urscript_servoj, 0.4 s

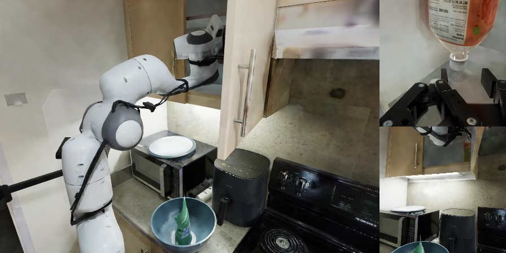R joints -20 -1 9 -73 -86 151 79, 669 -173 924, 74 -62 24, 64 77 -1, 48. Camera -225 -515 836, 75 57 -33, 61 -79 0
servoj([-0.3441, -0.0169, 0.1583, -1.2683, -1.5028, 2.6396, 1.3808])
rq_move(115)

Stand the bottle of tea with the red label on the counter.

servoj([-0.3451, 0.0285, 0.1574, -1.2092, -1.5034, 2.6449, 1.3694])
